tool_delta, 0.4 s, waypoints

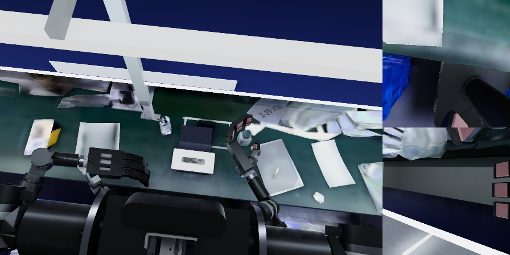R 297 1224 402, 15 73 67, -11 -66 74, 80, tips -28 90 162, -5 171 195, -10 197 172, -9 216 143. L -299 1243 198, 38 39 -84, -54 -64 -54, 117, tips -33 -93 162, 55 -217 211, 50 -243 185, 42 -260 153. Camera 1405, 1 94 34, 100 -2 0

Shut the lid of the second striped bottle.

R439446436501500500526t496498502i534523520m534525519r533525517 L500500500500500500499t500500500i500500500m500500500r500500500
